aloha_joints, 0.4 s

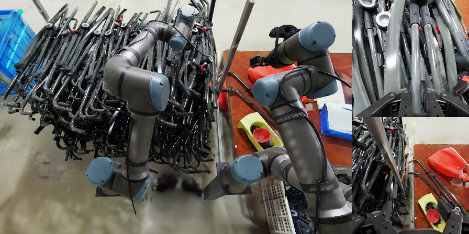R joints -73 -54 -111 -79 82 15, 372 -370 626, 49 -2 -87, -2 -100 1, 88. L joints -109 -129 -65 -63 97 3, 729 -56 375, 28 1 -96, -35 -93 -11, 20. Camera -181 7 1240, 46 -2 -89, -1 -100 1
[-1.906, -2.244, -1.139, -1.091, 1.694, 0.047, 0.22, -1.272, -0.941, -1.936, -1.372, 1.433, 0.270, 1.00]

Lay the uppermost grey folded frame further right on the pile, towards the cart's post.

[-1.906, -2.240, -1.140, -1.090, 1.694, 0.047, 0.00, -1.272, -0.941, -1.936, -1.372, 1.433, 0.270, 1.00]
